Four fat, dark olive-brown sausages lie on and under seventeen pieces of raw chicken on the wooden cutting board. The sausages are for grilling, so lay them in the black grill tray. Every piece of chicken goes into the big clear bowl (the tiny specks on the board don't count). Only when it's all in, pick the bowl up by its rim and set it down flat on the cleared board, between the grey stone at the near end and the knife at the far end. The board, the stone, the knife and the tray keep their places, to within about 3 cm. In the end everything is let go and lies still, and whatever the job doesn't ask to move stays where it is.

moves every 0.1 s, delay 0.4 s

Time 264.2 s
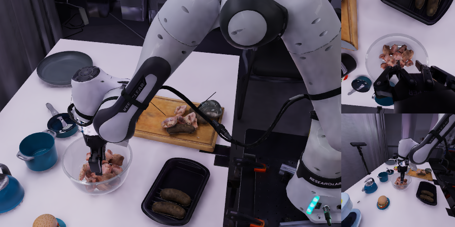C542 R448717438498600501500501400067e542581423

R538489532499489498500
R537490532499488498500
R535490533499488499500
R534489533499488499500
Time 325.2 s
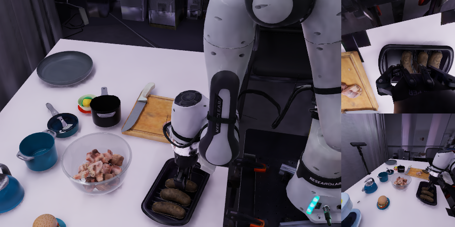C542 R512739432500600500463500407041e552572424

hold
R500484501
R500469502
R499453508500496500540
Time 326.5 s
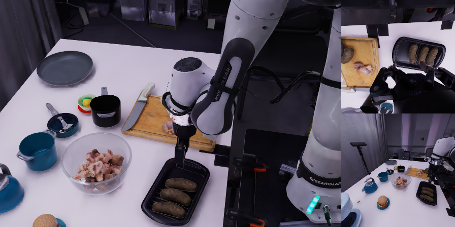C542 R511717447498600501484501401089e573561422

R492485535498480499500
R491485538498479499500
R491487533497481499500
R490487535497480498500
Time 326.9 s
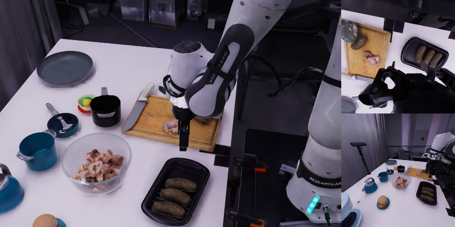C542 R510713457499600502504502400088e577560423

R490489534497480498500
R489490532497481498500
R490494522497485499500
R491496518496487499500
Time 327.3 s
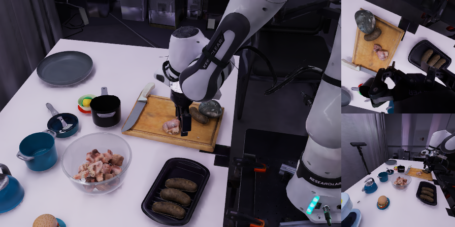C542 R509708469499600503521503402088e578560425

R491497514496488499500
R491496514496489499500
R491496513497490499500
R492496510497492499500
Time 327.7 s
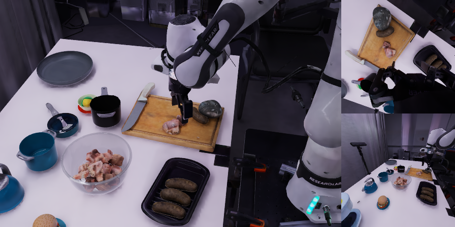C542 R508706478499600503535503407088e578561427

R492497508497492499500
R493497507496493499500
R493497507496493499500
R493497508497493499500
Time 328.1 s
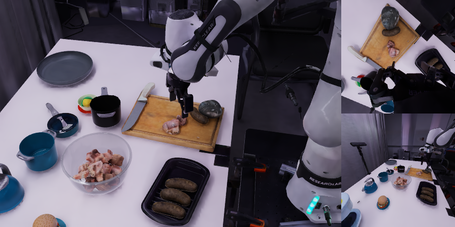C542 R507705483499600503543503410088e577561428

R493498505497494499500
R493499501497495499500
R494499499496496499500
R495499498497497499500
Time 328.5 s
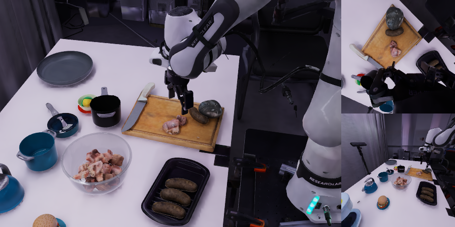C542 R507704486499600503547503412088e576561429

R495499498497497499500
R494499498497498500500
R495500498
R496500497
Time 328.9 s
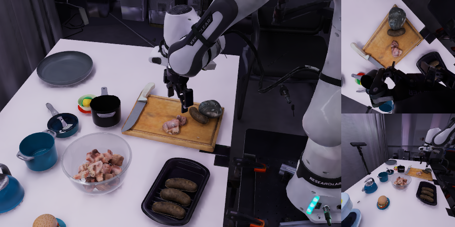C542 R506704486500600502549502413088e576562430

R498500497
R499500497
R499500498
hold
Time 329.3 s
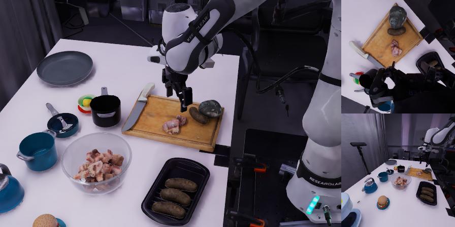C542 R505703487500600500551500414088e575562430

hold
hold
hold
R505506512500506500479
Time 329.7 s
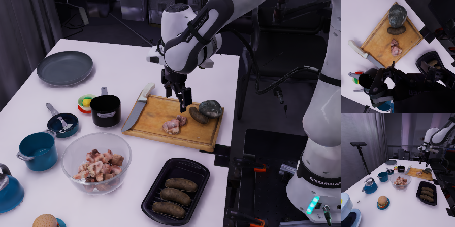C542 R505704486500600500551500414088e575562431

R509513525500512500479
R508513525500511500482
R510518534501514500492
R509522538501516500500
R506519533502514501500
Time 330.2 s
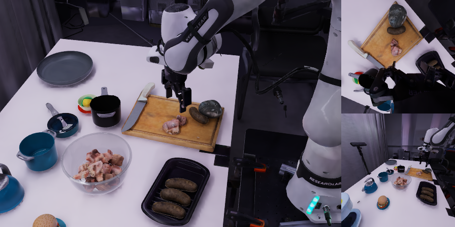C542 R506704487500600499549499413075e575563432

R505526533502515501500
R505532533502517501500
R503528527502514501500
R502535522502515500500
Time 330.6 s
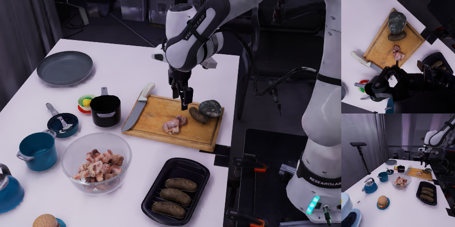C542 R510709495501600498538498407067e572565436

R500541517502517500500
R498534512502515501500
R498539510502511501500
R497542508503509501500
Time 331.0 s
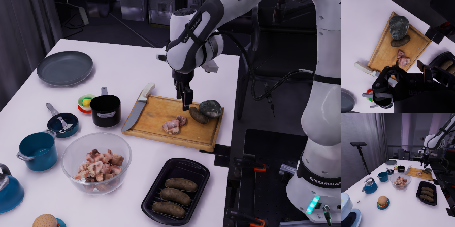C542 R512716502501600498526498403067e568570442

R498534508503507501500
R498532508503505500500
R497528508503503500500
R497521508503503501500
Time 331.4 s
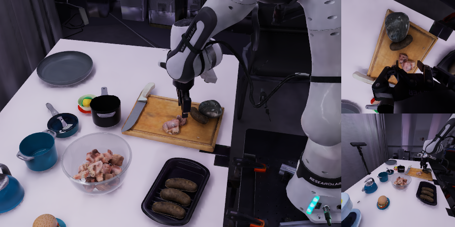C542 R512727503500600498515498401067e563575448

R497517507503503501500
R498510507503503501500
R498505507502502501500
R498502506502502501500
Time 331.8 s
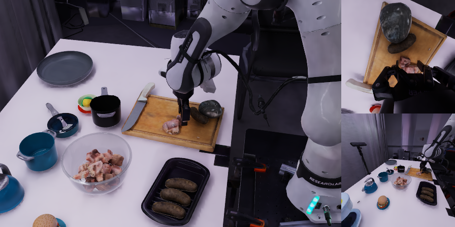C542 R512736503501600498513498401067e560580452

R498501506502502501500
R499501505502502501460
R500501505502502500460
R500501504502502500460
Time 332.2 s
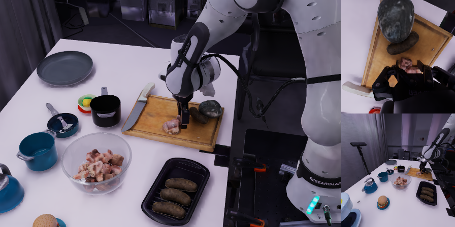C542 R511738504501600498513498401067e558582453

R500501504502502500460
R500501502502501500460
R500501502501500500463
R500501502501500500464
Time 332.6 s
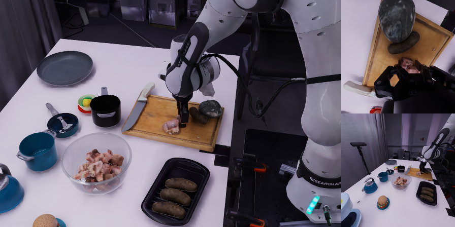C542 R511738504500600499512499401044e558582453

R501501501501500500465
R501502501501500500465
hold
R501501500
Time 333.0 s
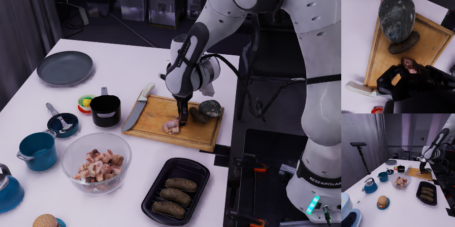C542 R511738505500600499511499401036e558582453

hold
R501501500
R501494500
R501486500
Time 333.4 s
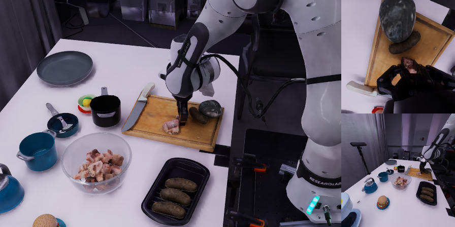C542 R511738505500600500510500401036e558582453

R502470500
R502454499
R500437496
R500425489
R492425477
R485429466
R479444458498499498490
R478459456498499498490
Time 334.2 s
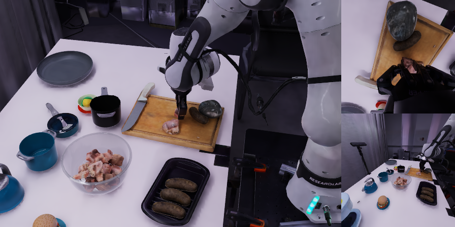C542 R509728508498600502510502401036e561577449

R481471460498499498490
R491481470497500498490
R494484476497500498490
R496485479498500498490
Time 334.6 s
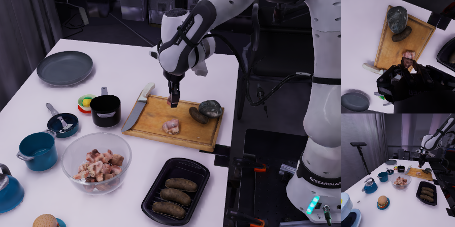C542 R500712500498600502511502401036e566570440

R495484480498500498490
R494484480498500498490
R495484482498499498490
R497484484498499498490
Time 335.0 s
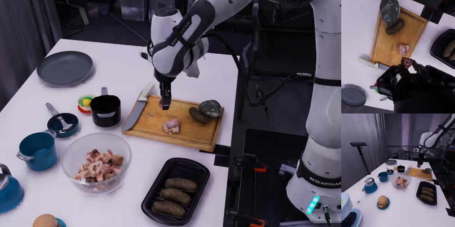C542 R495710494498600502511502401036e566568437

R497484486498499497490
R498484487498500497490
R497484487498500498490
R498485488498500498490
